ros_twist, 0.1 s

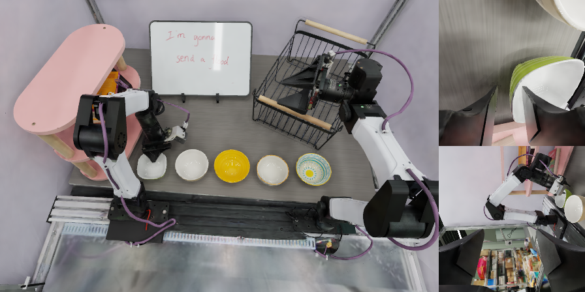R 273 -124 348, 29 95 -7, 2 -8 -100, 78. L 204 285 30, -33 -25 -91, -93 -7 36, 32. Camera -187 28 887, 46 2 -89, 6 -100 0

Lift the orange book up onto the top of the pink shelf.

right_twist: {linear: {x: 0.000, y: 0.000, z: 0.000}, angular: {x: 0.00, y: 0.00, z: 0.00}}
right_gripper: {position: 0.078}
left_twist: {linear: {x: 0.072, y: 0.001, z: 0.157}, angular: {x: 0.17, y: -0.29, z: 0.18}}
left_gripper: {position: 0.032}
